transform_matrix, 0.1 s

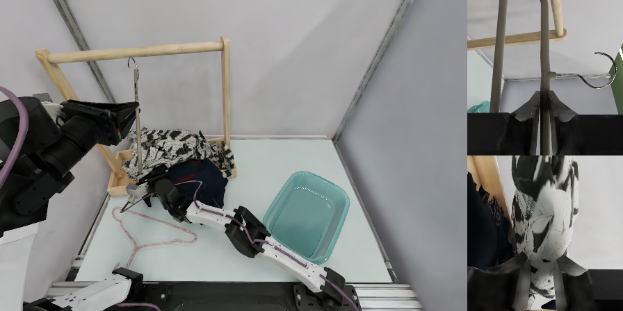R 432 302 162, 80 60 5, 4 -14 99, 23. L 269 218 557, 98 -17 -7, 4 -18 98, 11. Camera -111 -7 825, 67 0 -74, 1 -100 0
right matrix: -0.601 0.041 0.798 0.432 0.788 -0.139 0.600 0.302 0.135 0.989 0.052 0.162; gripper: 0.023
left matrix: 0.175 0.037 0.984 0.269 0.970 -0.179 -0.166 0.218 0.170 0.983 -0.067 0.557; gripper: 0.011

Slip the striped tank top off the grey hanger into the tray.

right matrix: -0.653 0.062 0.755 0.420 0.744 -0.134 0.654 0.318 0.142 0.989 0.042 0.160; gripper: 0.000
left gripper: 0.000
